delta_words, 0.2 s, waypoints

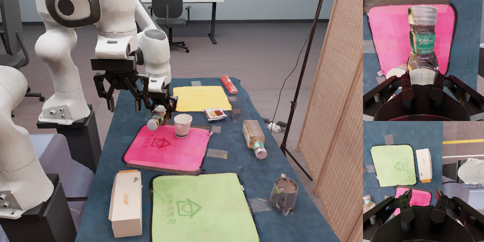R -150 344 634, -2 100 0, -100 -2 1, 58. L -78 543 931, 2 99 12, -98 -1 22, 50. Camera 659, 0 52 85, 100 0 0

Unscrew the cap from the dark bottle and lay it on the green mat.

R right 31 up 15 away 76 cw 13 open 1 L right 19 up 55 away 18 tipnear 17 ccw 5 tipleft 2 close 21
